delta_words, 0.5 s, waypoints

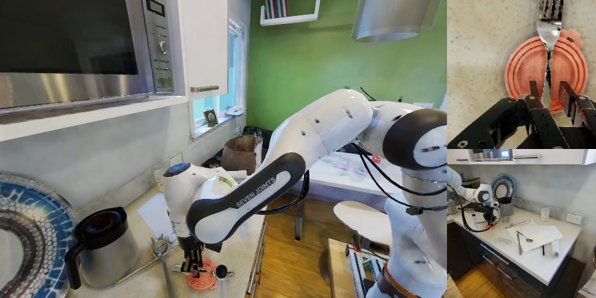R -81 542 381, 10 100 -1, -17 0 -98, 29. Camera 567, 0 36 93, 100 0 0

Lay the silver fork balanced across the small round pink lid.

R right 1 up 65 tipaway 0 open 32
